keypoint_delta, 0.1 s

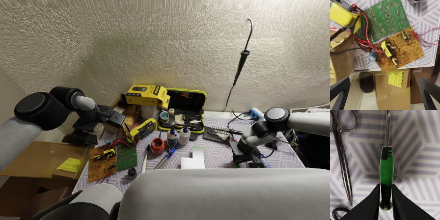R 318 558 225, -1 99 -17, -100 -1 2, 15. L -237 393 267, -1 100 1, -18 1 -98, 90. Base. Camera 592, 0 72 69, 100 0 0

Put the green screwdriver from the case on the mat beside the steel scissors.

R499504501484500501515500501 L500500500501500505499500496
